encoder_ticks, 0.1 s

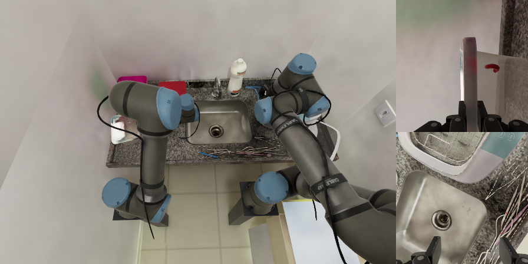R joints -73 -59 -125 -75 93 82, 340 -332 263, 15 7 -99, -89 -41 -17, 69. L joints -108 -124 -108 -123 154 -86, 382 290 104, -11 99 -5, 0 -5 -100, 15. Camera -193 -25 1017, 49 0 -87, -3 -100 -2
1212,1375,626,1190,3107,2975,69,815,639,816,644,3795,1073,15

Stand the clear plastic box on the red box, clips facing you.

1212,1375,626,1190,3107,2975,68,815,651,818,631,3794,1074,0
